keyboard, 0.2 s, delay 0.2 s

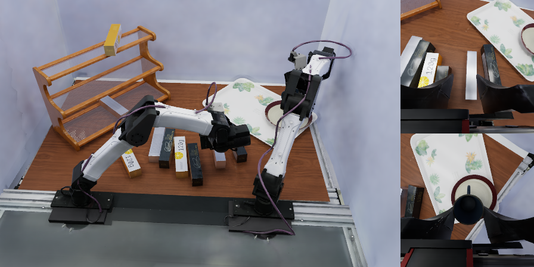R 386 858 1180, -40 73 56, 85 7 52, 70. L 53 906 965, -13 46 88, 99 -4 16, 59. Camera 1005, 1 67 74, 100 -1 0

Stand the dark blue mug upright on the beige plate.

R> f1 s1 x40 L> d1 f7 s2 e1 x1
